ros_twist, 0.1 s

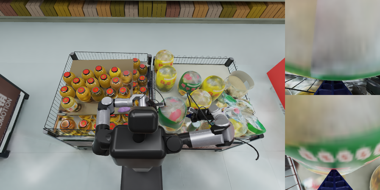R 293 -412 255, 24 56 -79, 92 -38 1, 0. L 327 -159 249, 7 -53 -84, -99 -15 1, 0. Camera -184 -25 1480, 49 1 -87, 2 -100 0

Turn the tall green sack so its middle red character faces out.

right_twist: {linear: {x: -0.021, y: 0.004, z: 0.001}, angular: {x: 0.00, y: 0.00, z: 0.00}}
right_gripper: {position: 0.000}
left_twist: {linear: {x: 0.022, y: -0.010, z: 0.003}, angular: {x: -0.01, y: 0.03, z: 0.04}}
left_gripper: {position: 0.000}
